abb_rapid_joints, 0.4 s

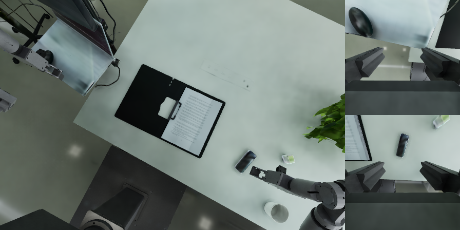R joints 129 -52 -83 -98 52 135 28, 403 -464 236, 0 3 -100, 0 -100 -3, 73. L joints 51 65 -84 -108 -50 135 -49, 406 487 245, 0 -2 -100, 4 -100 2, 74. Camera 328 -112 1084, 16 8 -98, 44 -90 0
T_ROB_R: MoveAbsJ [129.1,-52.3,-83.3,-97.7,51.9,135.4,27.9], vmax, fine, tool0;
T_ROB_R: g_MoveTo 73.2;
T_ROB_L: MoveAbsJ [50.7,65.3,-83.5,-107.9,-49.6,134.9,-49.3], vmax, fine, tool0;
T_ROB_L: g_MoveTo 74.2;

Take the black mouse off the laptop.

T_ROB_R: MoveAbsJ [128.4,-57.0,-88.1,-86.8,52.6,120.3,26.6], vmax, fine, tool0;
T_ROB_L: MoveAbsJ [53.3,57.3,-86.1,-95.6,-47.3,125.0,-45.1], vmax, fine, tool0;
